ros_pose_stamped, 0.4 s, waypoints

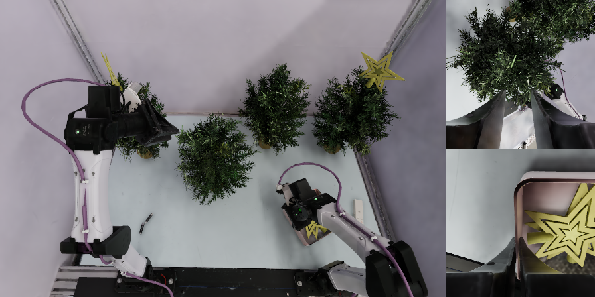R 194 -222 41, 18 14 -97, 47 -88 -3, 5. L 337 192 419, 59 -58 -57, 3 -68 73, 35. Camera -82 33 980, 55 2 -84, 2 -100 -1
right_pose: {position: {x: 0.1939, y: -0.2216, z: 0.0409}, orientation: {x: -0.964, y: -0.240, z: -0.106, w: 0.044}}
right_gripper: {position: 0.0046}
left_pose: {position: {x: 0.3369, y: 0.1918, z: 0.4188}, orientation: {x: 0.874, y: 0.138, z: 0.276, w: 0.375}}
left_gripper: {position: 0.0347}

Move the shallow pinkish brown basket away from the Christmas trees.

right_pose: {position: {x: 0.2008, y: -0.2240, z: 0.0428}, orientation: {x: -0.963, y: -0.242, z: -0.113, w: 0.035}}
right_gripper: {position: 0.0000}
left_pose: {position: {x: 0.3337, y: 0.1932, z: 0.3996}, orientation: {x: 0.876, y: 0.137, z: 0.184, w: 0.424}}
left_gripper: {position: 0.0349}
